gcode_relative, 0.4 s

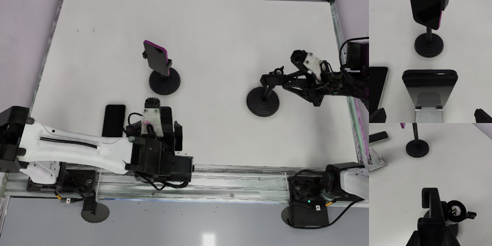R 251 -253 217, 36 70 -62, 89 -45 0, 25. L 133 103 180, 81 0 -58, 1 -100 1, 94. Camera -143 17 886, 37 2 -93, 3 -100 -1

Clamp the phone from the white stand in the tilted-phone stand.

T1 G91 G1 X0.0 Y0.0 Z0.0 A0.0 B0.0 C0.0 S14.2
T2 G91 G1 X20.1 Y-3.4 Z-15.8 A-0.4 B-0.3 C-0.4 S95.0
